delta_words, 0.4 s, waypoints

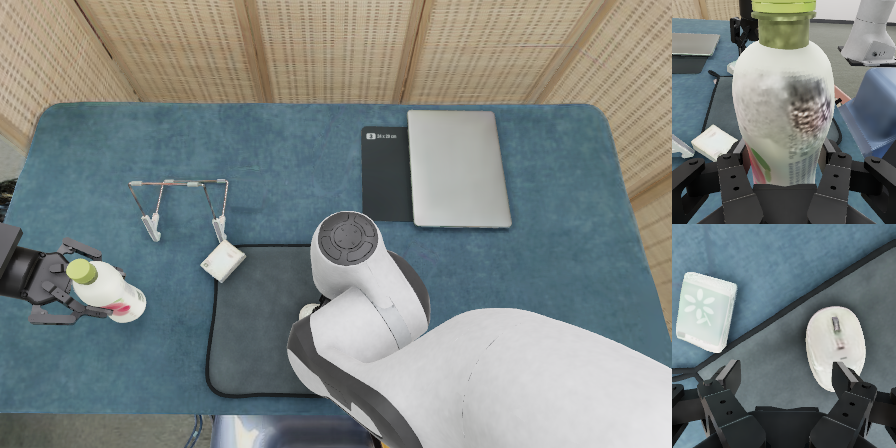R 17 770 162, -1 100 2, -53 1 -85, 76. L -357 672 140, 88 45 -14, -12 -8 -99, 52. Camera 845, 2 93 36, 100 -2 0

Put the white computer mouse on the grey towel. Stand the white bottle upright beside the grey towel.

R right 81 up 17 away 55 tipnear 1 cw 11 close 1 L left 17 down 73 near 4 tipaway 4 cw 8 tipright 8 close 40
